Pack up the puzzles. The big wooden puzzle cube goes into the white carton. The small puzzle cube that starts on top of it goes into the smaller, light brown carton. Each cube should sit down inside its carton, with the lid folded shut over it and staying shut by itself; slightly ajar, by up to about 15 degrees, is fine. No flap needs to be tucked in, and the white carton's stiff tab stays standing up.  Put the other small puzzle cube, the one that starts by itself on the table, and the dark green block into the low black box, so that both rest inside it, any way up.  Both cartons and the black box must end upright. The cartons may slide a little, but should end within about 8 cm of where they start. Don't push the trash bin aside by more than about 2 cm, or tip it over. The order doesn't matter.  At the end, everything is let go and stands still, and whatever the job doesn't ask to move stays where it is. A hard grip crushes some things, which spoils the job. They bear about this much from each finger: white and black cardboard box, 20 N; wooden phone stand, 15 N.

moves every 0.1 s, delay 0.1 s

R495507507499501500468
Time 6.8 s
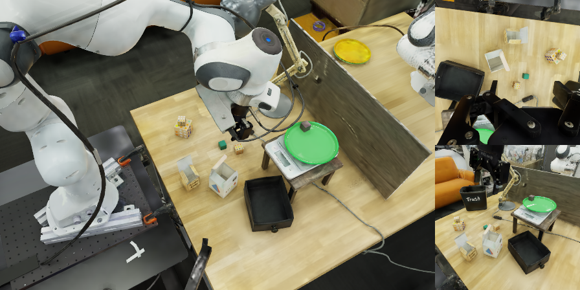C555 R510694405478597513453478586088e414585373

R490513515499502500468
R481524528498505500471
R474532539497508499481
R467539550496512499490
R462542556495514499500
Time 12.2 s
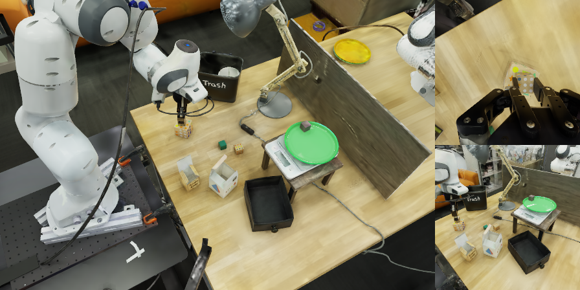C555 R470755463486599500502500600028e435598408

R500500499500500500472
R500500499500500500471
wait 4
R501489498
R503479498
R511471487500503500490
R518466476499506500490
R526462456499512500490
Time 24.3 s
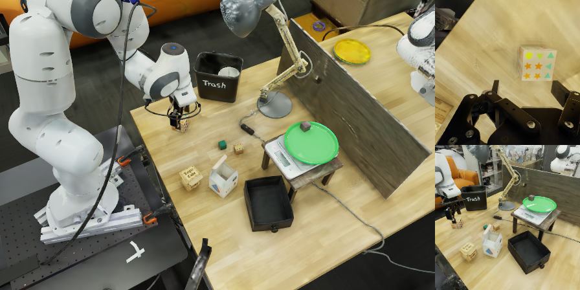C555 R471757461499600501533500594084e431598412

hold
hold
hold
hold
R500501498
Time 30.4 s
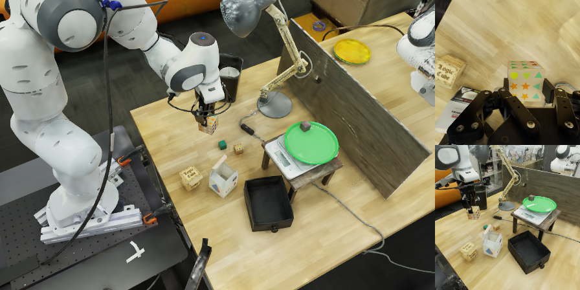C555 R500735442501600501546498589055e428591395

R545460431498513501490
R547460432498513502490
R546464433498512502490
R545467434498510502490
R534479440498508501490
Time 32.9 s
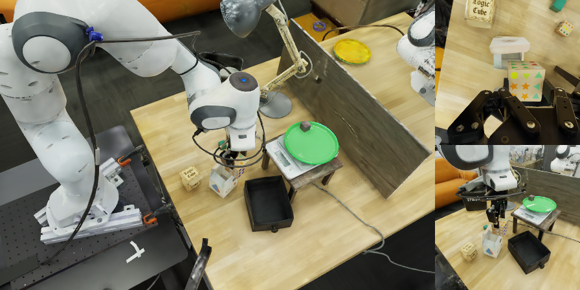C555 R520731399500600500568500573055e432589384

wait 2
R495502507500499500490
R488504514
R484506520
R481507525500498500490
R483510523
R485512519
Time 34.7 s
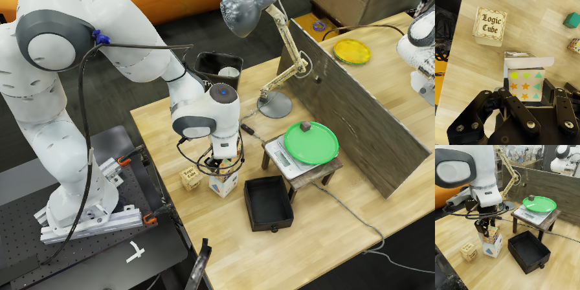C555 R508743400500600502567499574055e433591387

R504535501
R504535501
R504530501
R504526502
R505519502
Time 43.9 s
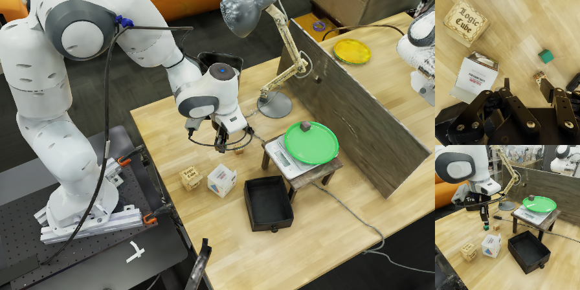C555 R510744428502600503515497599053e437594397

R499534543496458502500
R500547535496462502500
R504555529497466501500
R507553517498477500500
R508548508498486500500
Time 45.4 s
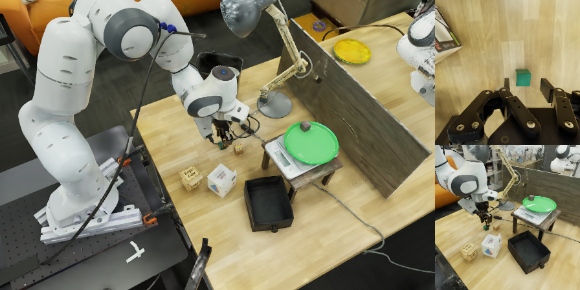C555 R509765443500600500463499593053e451607410

hold
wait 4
R502506501
R504512502
R504516502500500500500
R504519502
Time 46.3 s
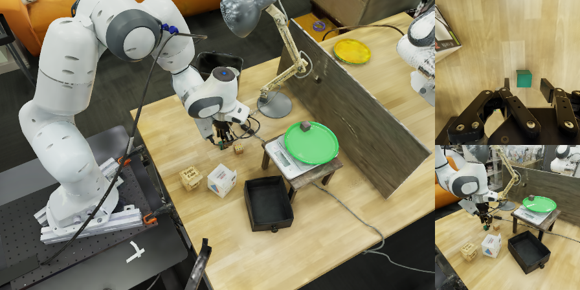C555 R510767443499600500463500593053e452609411

R503517501
R502514501
R502509501
R502506501
R501504501
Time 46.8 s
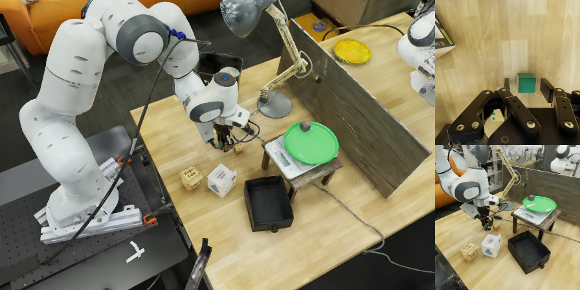C555 R510772443499600500463500593053e455612412

R501503501
R501502500500499500460
R501501500500499500460
R501500500500499500460
R500500500500499500460
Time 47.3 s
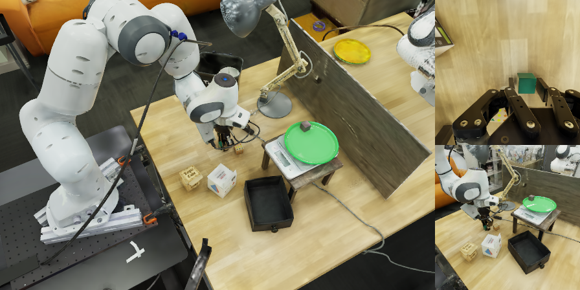C555 R510773443499600500463500593031e456613413

R500500499500499500469
R500500499500499500474
R500500499500499500474
R500500499500500500474
hold
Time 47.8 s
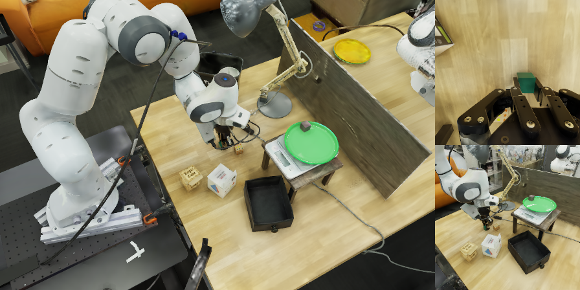C555 R510773443499600500462500593026e455613412

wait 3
R499488498
R497477496
R500464484
R500453471
R505445451
R510440436
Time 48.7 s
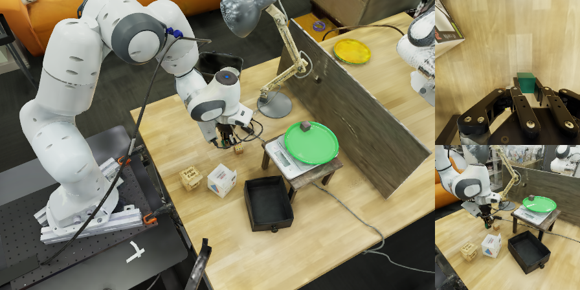C555 R514765438501600500463500593026e453608407

R519442427
R525446425
R531457427
R536467430
R540483432
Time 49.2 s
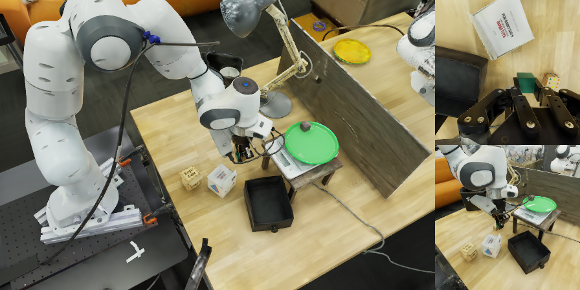C555 R528748410501600500463500593026e450600393

R545496433
R541515436
R538531439
R527541452
R520545464
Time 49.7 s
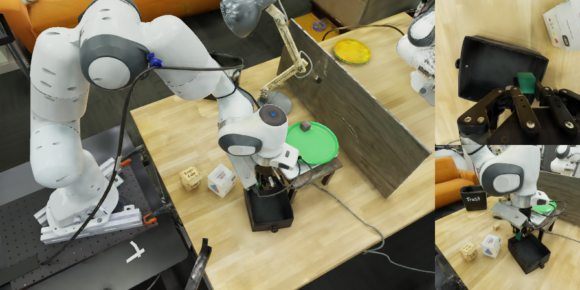C555 R541751383501600499463501593026e457604386

R512541483
R508536497
R505530505
R504526508
R504516507
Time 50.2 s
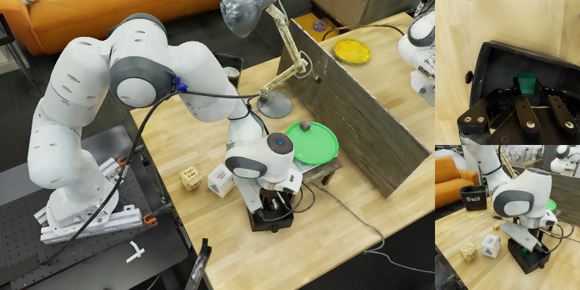C555 R543765377498600499462501592026e467613384

R504508505
R505502504
R505499504
R505498504
R504499505
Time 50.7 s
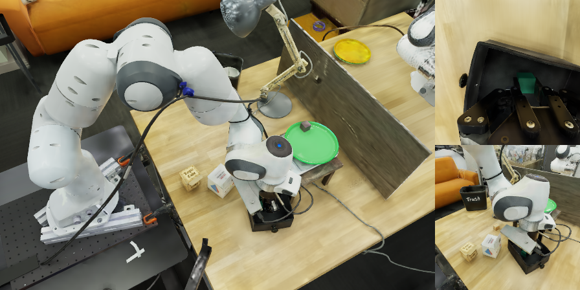C555 R543768377499600499462501592026e469615385

R502499504
R501500503
hold
hold
hold
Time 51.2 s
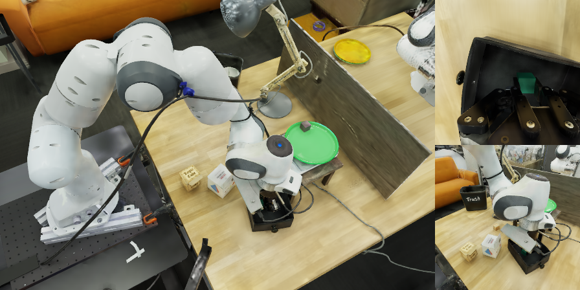C555 R544767378499600500463500593026e469615385

hold
R500500499500500500516
R500500500500500500516
R500500500500500500516
R500500500500500500509
hold
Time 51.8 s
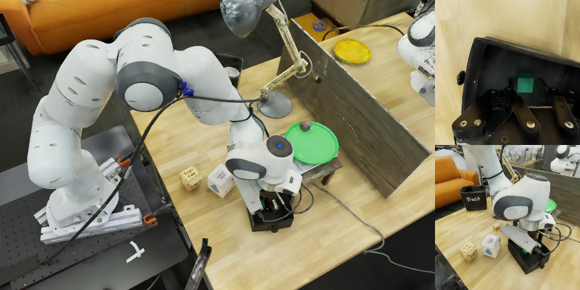C555 R544767378499600500463500593042e468614384

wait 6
R500488500
R500476500
R496463509
R490453517500500499500
R478447536500501499516
R467445551500503499516
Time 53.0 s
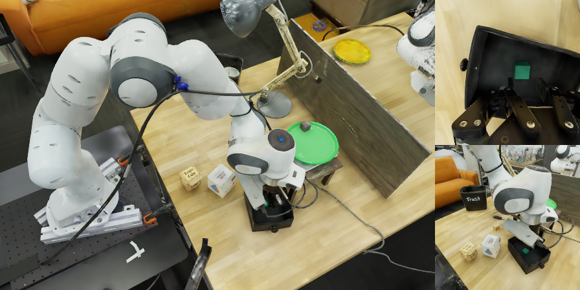C555 R547759383504600501461500592044e464610386

R457454567500505499513
R452465574500505498500
R450485576500506497500
R453502573500506496500
R458517569500506496500
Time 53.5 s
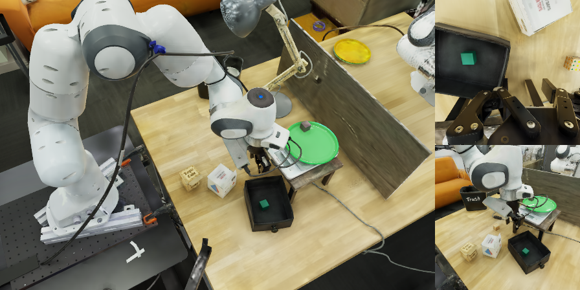C555 R535749413508600504465499594058e452602395

R463526567500506496500
R471529558500506496500
R478530550500505497500
R487531531500504498500
R496530517499504499500
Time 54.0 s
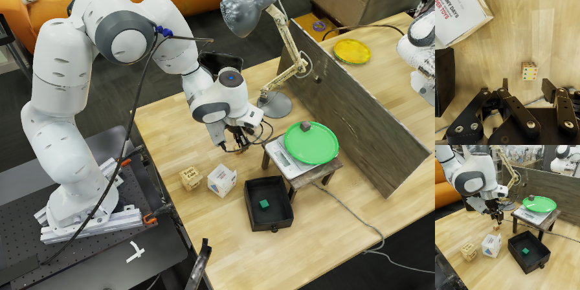C555 R523759436512599505467499594058e451605405

R502521506499504499500
R504512502499504500500
R503505503500503500500
R502500503500503500500
R501499502500503500500
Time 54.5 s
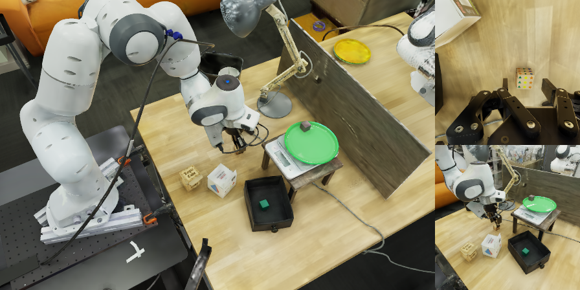C555 R524764437513599504468500595058e454610409

R500499502500503500500
hold
hold
hold
hold
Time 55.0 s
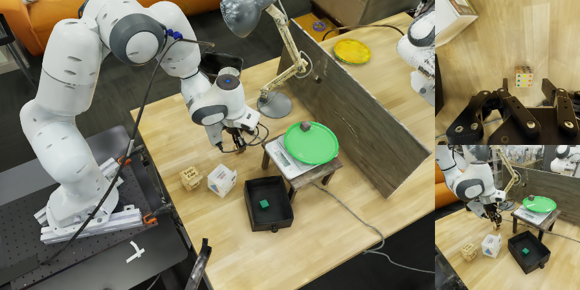C555 R524764438513599504470500596058e454610409

hold
R500500498
R500500498
hold
hold
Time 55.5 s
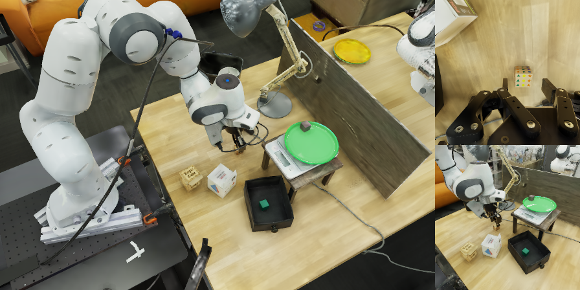C555 R524764438513599504471500596058e454610410

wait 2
R501507501
R503513502
R505518503
R506520504
R506518505
R506515505
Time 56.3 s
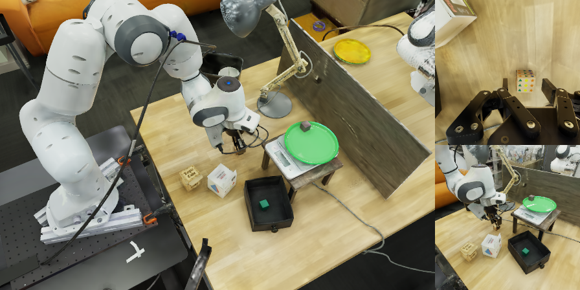C555 R524769437512599502470501596058e456613411

R505510506
R505507505
R505505505
R504504505
R504503505502501499460
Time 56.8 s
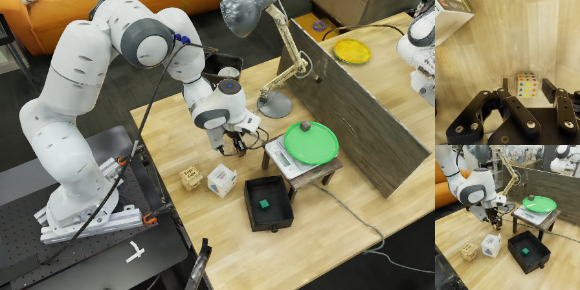C555 R525771437512599502470502595058e458615413

R504502504502501499460
R503501504502501499460
R503501504502501499460
R503501504502501499464
R502501503502500499470
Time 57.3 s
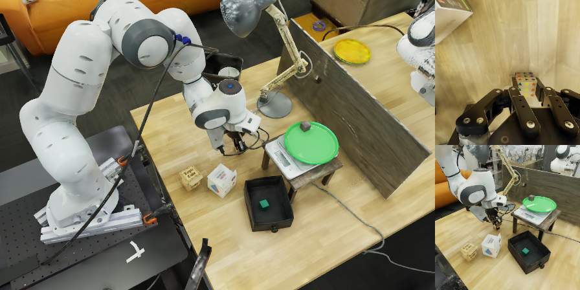C555 R525771438512599502470501596030e458616413

R502501502502500499470
R501501501501500499470
hold
hold
R498501500
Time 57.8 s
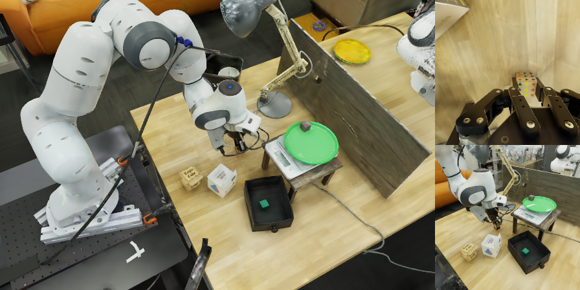C555 R526771439513599504471500596030e458615411

R498501499
R497490498
R495479496
R498467486
R501455474
R505445454
R505440438500499501490
R505442424
